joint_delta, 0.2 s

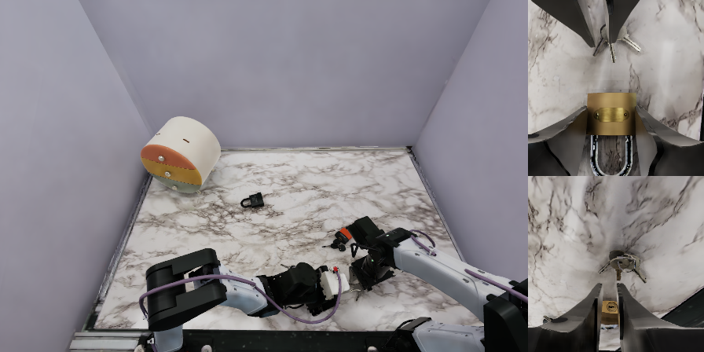R joints 24 74 40 -53 6 92, 169 -206 35, 7 -8 -99, -93 -38 -3, 16. L joints -71 106 42 37 6 5, 141 -124 26, 20 -86 -47, -98 -20 -4, 48. Camera -106 35 824, 66 3 -75, 1 -100 -3

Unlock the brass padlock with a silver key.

R515529501488520519499 L502509497514506500456
